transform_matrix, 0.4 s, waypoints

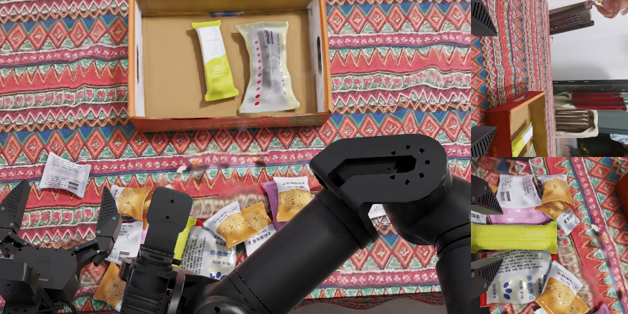R 237 117 52, 20 6 -98, -29 -95 -12, 60. L 374 240 118, 96 -13 -26, -14 -99 -2, 108. Camera 154 14 1016, 26 -1 -97, -5 -100 0
right matrix: 0.936 -0.293 0.197 0.237 -0.310 -0.949 0.063 0.117 0.168 -0.119 -0.978 0.052; gripper: 0.060
left matrix: 0.257 -0.136 0.957 0.374 -0.059 -0.990 -0.125 0.240 0.965 -0.025 -0.262 0.118; gripper: 0.108

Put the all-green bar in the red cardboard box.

right matrix: 0.937 -0.299 0.180 0.238 -0.314 -0.947 0.061 0.116 0.152 -0.114 -0.982 0.025; gripper: 0.061
